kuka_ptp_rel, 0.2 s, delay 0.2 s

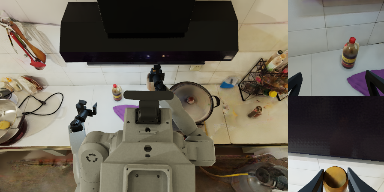R joints -13 -22 33 121 -38 -37 -41, 596 -42 472, 96 17 -22, 17 -99 -1, 33. L joints -37 10 32 -130 15 27 30, 380 406 353, 93 -15 -35, -16 -99 -1, 89. Camera -155 4 1459, 48 2 -88, 3 -100 -1

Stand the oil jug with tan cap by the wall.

R: PTP_REL {A1 0.50, A2 3.74, A3 1.72, A4 -3.27, A5 3.35, A6 0.95, A7 -1.34}
R: GRIP(0.0)
